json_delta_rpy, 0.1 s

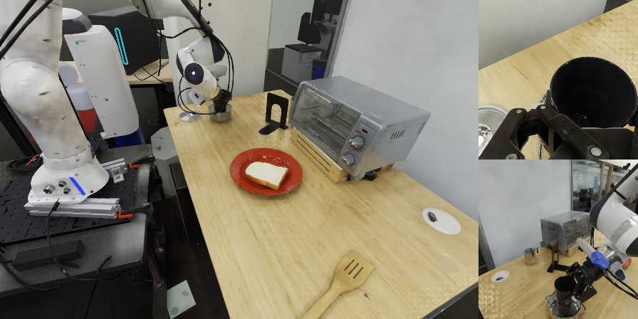R 533 362 103, 37 71 -60, 88 -47 0, 74. Camera 351 -667 550, 20 76 -62, 97 -26 0

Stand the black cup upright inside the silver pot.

{"arm": {"grip": 0.44}}
